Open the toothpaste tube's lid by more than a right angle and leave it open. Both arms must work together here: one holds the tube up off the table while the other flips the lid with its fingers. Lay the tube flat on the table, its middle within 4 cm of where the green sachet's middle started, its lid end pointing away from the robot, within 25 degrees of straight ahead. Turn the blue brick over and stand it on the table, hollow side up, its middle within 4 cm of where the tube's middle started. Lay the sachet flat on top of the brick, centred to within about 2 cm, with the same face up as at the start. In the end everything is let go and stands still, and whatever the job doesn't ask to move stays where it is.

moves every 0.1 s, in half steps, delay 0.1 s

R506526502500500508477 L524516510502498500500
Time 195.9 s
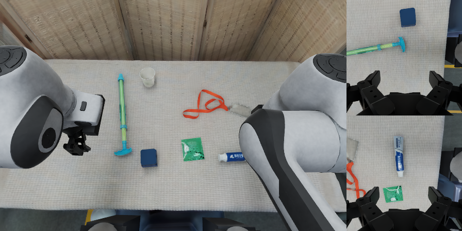C567 R565644289500600495498495400085e564555175 L444640296500600500495500400085e438556177

R510554502502500516477 L548532521504498500500
R516580504502498522477 L569548529506496500500
R512578502500498522492 L568550523
R510586502500498524500 L572556523502494498500
R506588506499498526500 L573558526502494496500
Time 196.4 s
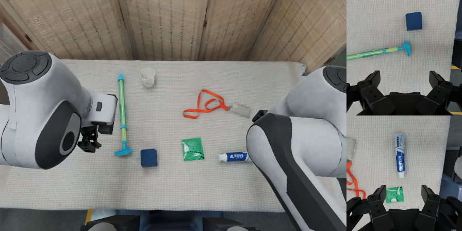C567 R568651289493600497499497400062e565554176 L451644299498600505495504400085e438555180

R508594508501498530500 L581562530504494496500
R506580506500498524500 L568554521502494496500
R508584506500498524500 L570556523502494496500
R506586508499498526500 L573556526502494496500
R504594510499498528500 L581560530504492496500
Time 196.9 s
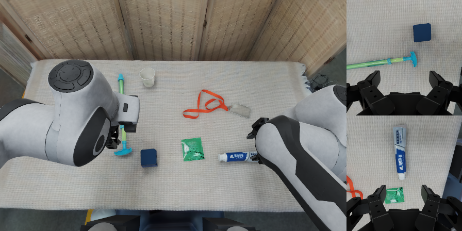C567 R571664290480598498500498400062e568552184 L463652304498600509497509400085e440552188

R502580508500498524500 L568552521502494496500
R506584508500498522500 L572554521500494496500
R506588510500498524500 L573556526500494494500
R508596510499498526500 L581558532502492494500
R510582508500498520500 L569548527500494494500
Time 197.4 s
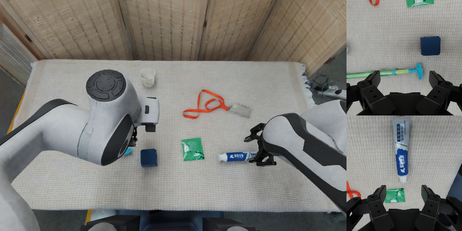C567 R572677290465594499501499400062e572549197 L474660309498599513499513401085e443549197

R516586508498498518500 L573552530500494496500
R516588512500498518500 L575552532502494498500
R518594516500498522500 L581556538504494498500
R520582514498498514500 L563550531
R520564512496498506500 L563552535502494500500
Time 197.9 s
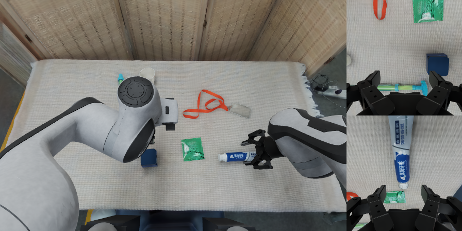C567 R573690290451587501501501400062e574548214 L487667313499599516503516401085e446548209

R512540510 L561556539504494500500
R502520512 L569558545506494502500
R496508510 L557550535
R494504508 L563554535502496498500
R494504506 L567556539502496498500
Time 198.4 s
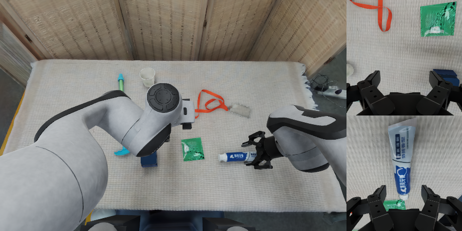C567 R576696291451587499501499400062e572549225 L498675318498598520505520402085e449549223

R496506504 L573560544504494498500
R498506502 L563552535
R502506500 L569556535502496498500
R502506500 L573558536502496498500
R502504500 L581562538506496498500
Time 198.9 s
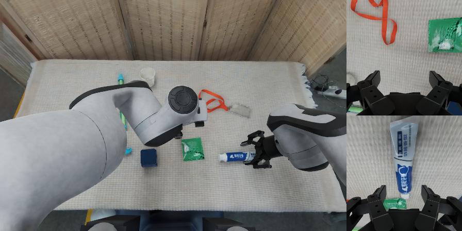C567 R575696292450586499502500400062e572549226 L509682323497597524507524403085e451552238

L567552531
L563564529502496498500
L553572529502496500500
L547574531
L538562525
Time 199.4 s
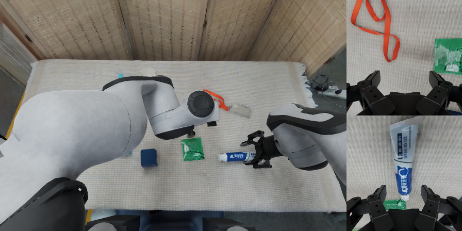C567 R575697292450586498502499400062e572550227 L520691327497596526509527404085e456558250

L526560519
L514554514
L508550512
L506544508504498498500
L508540508
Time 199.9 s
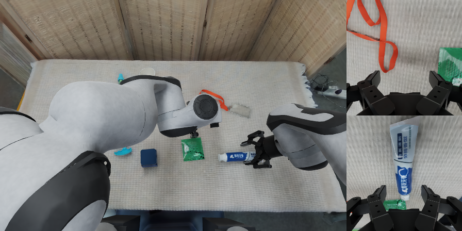C567 R575697292450586498502499400062e572550227 L523700329497597526510526404085e459564258

L508536506
L508534506
L508532506
L506532506
L506528506
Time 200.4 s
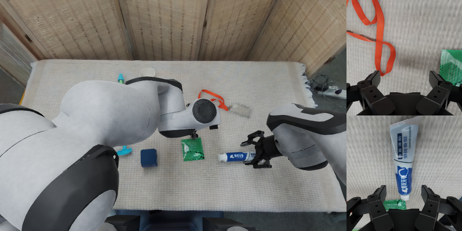C567 R575697292450586498502499400062e572550227 L523704329497596527510527404085e461566260

L506524506
L506518506
L506514506
L506512506
L506512506
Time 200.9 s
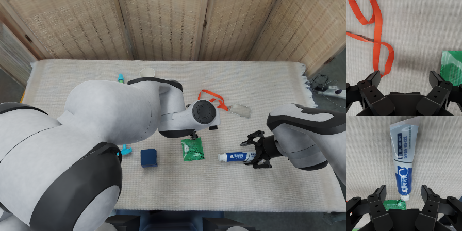C567 R575697292450586498502499400062e572550227 L523706329497596527510527404085e462567261

L506512504
L504510502
L502506502
hold
hold
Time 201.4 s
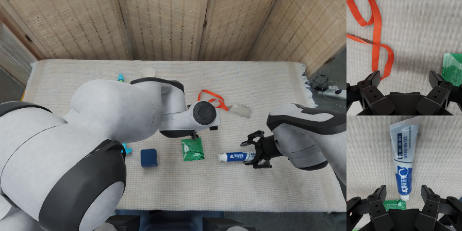C567 R575697292450586498502499400062e572550227 L524708330497596527511527404085e463568262

L498496500
hold
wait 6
R482526496 L500504492
R466550495 L502512484500498500500
R470550495 L502512484
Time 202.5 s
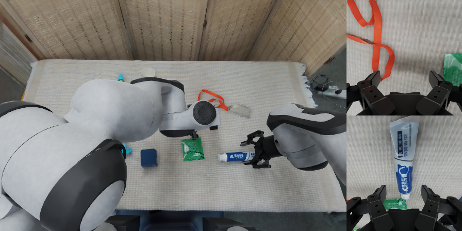C567 R574696292448585500501500400062e572550228 L524708330497596528511528405085e463568263

R472574495496496494500 L502518482
R476592498496494492500 L502524484
R488582500494494490500 L500522488
R502570496492494488500 L500520492
R512550502492494490500 L500516494
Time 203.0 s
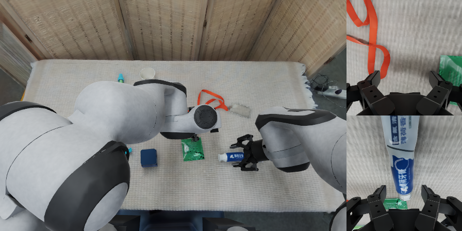C567 R565704291446584501500502400062e569551234 L525709328497596528511528405085e464569262

R518534510496496492500 L500512496
R518526514498498492500 L500510490
R516524512498498494500 L502508482
R514524508498498494500 L509508468498504500500
R510522502496498494500 L513508458498510500500
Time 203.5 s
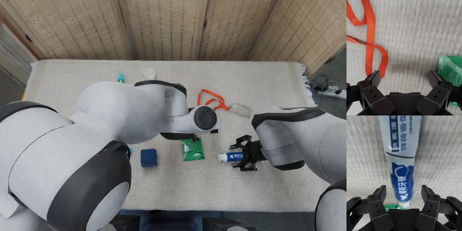C567 R566706291448585500501501400062e567553238 L525710327497596528511528405085e464569263

R506518498 L519510440492518500500
R500512498 L522510426488522500500
R498502498 L522510418484528502500
R498496500 L520508412480530502500
R498492500 L516504410480530502500
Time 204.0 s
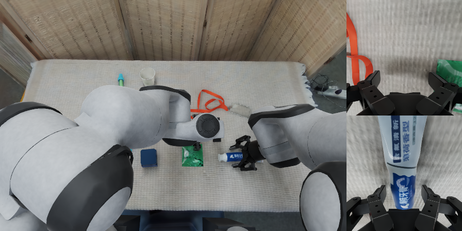C567 R568710291450587497502498400062e566554243 L529712319500597525500525403085e465569262

R498492500 L510502416484528502500
R498492500 L501500434488522502500
R498492500 L497498440490518502500
R498492500 L495496446492516500500
R498492500 L495494450494514500500
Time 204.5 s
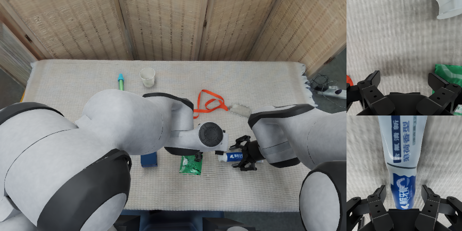C567 R568710291450587497502498400062e566554243 L533713308503598519485520403085e465568261

R498492500 L493494454494512500500
R498492500 L491494462496510502500
R498492500 L491494466496510502500
R498494498 L493494466498510502500
R500496496 L493496466498512502500
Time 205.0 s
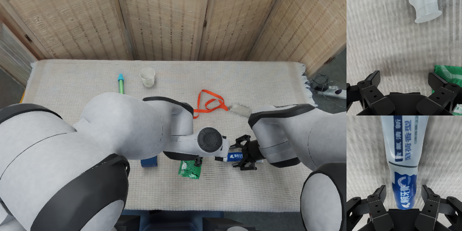C567 R567709292450587498502499400062e566554242 L533713303505598518480518404085e465567260

R500498494 L493496464498512502500
R500498494 L493496468498510502500
R502500496 L492496476498508502500
L492496482498506502500
L492496484498506502500
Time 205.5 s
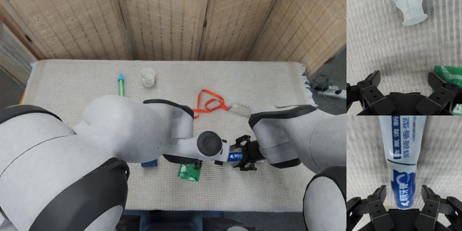C567 R567709291450586498502499400062e566554241 L534713300505598517477518404085e465566259

L492496486498506502500
L492496486498506502500
L490496488
L492498490
L492498496
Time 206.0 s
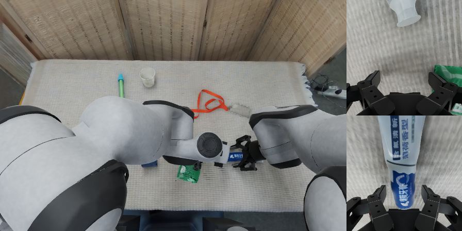C567 R567709291450586499501499400062e566554241 L533712299505598517474518405085e464566258

L494500500
L496500502
L498502502
L498504502
L498504500
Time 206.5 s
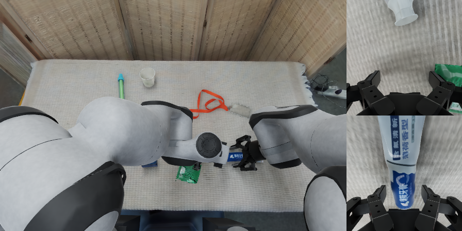C567 R567709291450586499501499400062e566554241 L533712298506598517474517405085e464565258

L498504500
hold
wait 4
R500500500500498500460 L496502490500504502500
R500500500500498500460 L494502476500508502500
R500500500500498500460 L489502454500514502500
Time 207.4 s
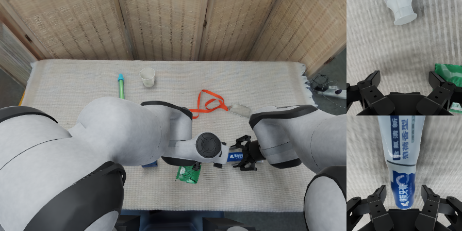C567 R567709291450586499501499400054e566554241 L532712298505599516473517405085e464565257

R500500500500498500460 L487500438502520500500
R500500500500498500467 L486494426502524498500
R500500498500498500470 L486488422504528498500
R500500500500498500470 L484484426506528498500
R500500500500498500470 L481482430508528496500
